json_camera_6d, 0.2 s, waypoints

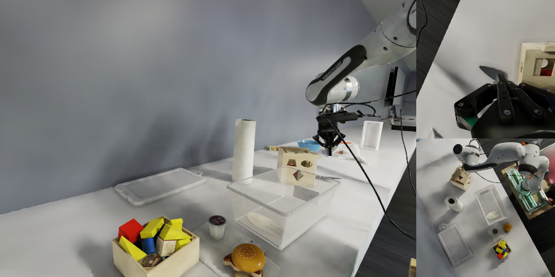R 540 64 899, 14 98 15, -96 10 24, 0. Camera 359, 3 -98 -19
{"arm": {"position": [0.540, 0.064, 0.899], "rotation": [-0.224, 0.181, -0.958, -0.965, 0.098, 0.244], "gripper": 0.000}}

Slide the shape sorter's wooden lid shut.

{"arm": {"position": [0.534, 0.070, 0.904], "rotation": [-0.207, 0.177, -0.962, -0.972, 0.074, 0.223], "gripper": 0.000}}
